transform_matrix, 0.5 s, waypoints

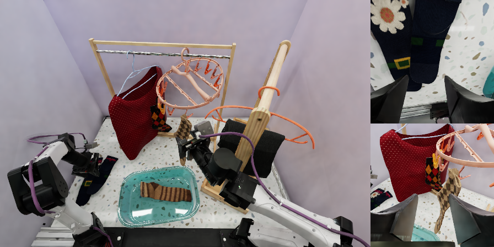R 249 -58 405, 85 50 12, 51 -86 2, 52. L 262 424 81, 19 -15 -97, 2 -99 15, 62. Camera -121 -67 851, 69 2 -72, 1 -100 -1
right matrix: -0.118 0.505 0.855 0.249 -0.044 -0.863 0.504 -0.058 0.992 0.022 0.124 0.405; gripper: 0.052
left matrix: 0.982 0.022 0.188 0.262 0.050 -0.988 -0.147 0.424 0.182 0.154 -0.971 0.081; gripper: 0.062

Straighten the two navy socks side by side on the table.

right matrix: -0.118 0.503 0.856 0.249 -0.045 -0.864 0.502 -0.058 0.992 0.021 0.124 0.404
left matrix: 0.997 0.008 0.070 0.244 0.021 -0.984 -0.176 0.439 0.068 0.177 -0.982 0.044; gripper: 0.063
